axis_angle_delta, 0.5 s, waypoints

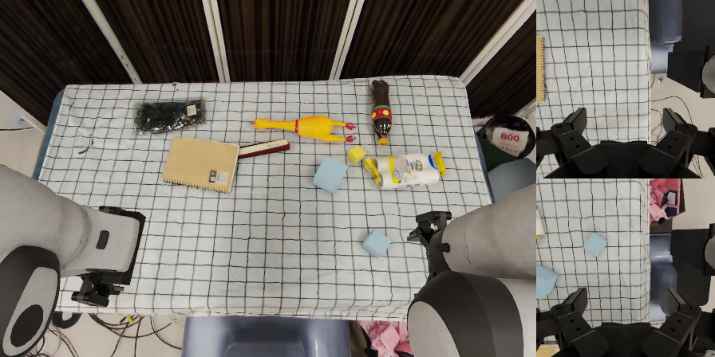R 331 -250 314, -1 2 -100, -100 2 1, 85. L 327 248 302, -3 1 -100, -100 4 3, 85. Camera 272 -12 834, 37 3 -93, 3 -100 -2

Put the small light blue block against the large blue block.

right position: 2.4 -0.9 -6.0; rotation: -0.04 -0.01 -1.00 11.6; gripper: 7.8
